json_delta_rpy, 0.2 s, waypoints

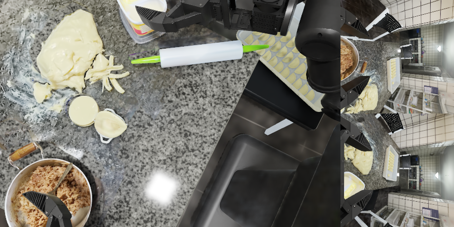R 472 -223 264, 96 15 -25, 15 -99 -1, 94. L 477 230 252, 95 -14 -28, -15 -99 -1, 94. Camera 271 44 752, 9 -17 -98, -89 -46 0

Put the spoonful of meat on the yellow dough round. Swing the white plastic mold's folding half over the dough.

{"right": {"position": {"x": 0.2, "y": 2.7, "z": -1.6}, "rotation": {"roll": 0.0, "pitch": 0.0, "yaw": 1.4}, "grip": 0.99}, "left": {"position": {"x": 0.2, "y": 0.1, "z": -1.2}, "rotation": {"roll": 0.9, "pitch": 0.3, "yaw": -0.9}}}
